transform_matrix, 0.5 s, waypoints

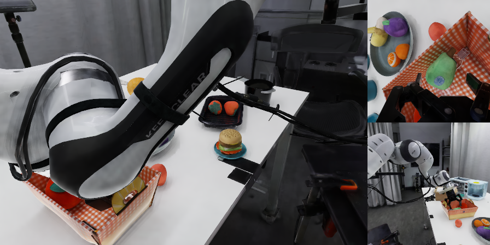R 687 0 79, -8 -56 -82, -42 77 -49, 88. Camera 464 398 458, 12 -86 -49, -99 -13 -3
matrix: -0.904 -0.418 -0.084 0.687 -0.303 0.768 -0.565 0.000 0.300 -0.486 -0.821 0.079; gripper: 0.088

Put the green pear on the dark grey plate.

matrix: -0.889 -0.456 -0.051 0.688 -0.355 0.754 -0.552 -0.020 0.290 -0.473 -0.832 0.052
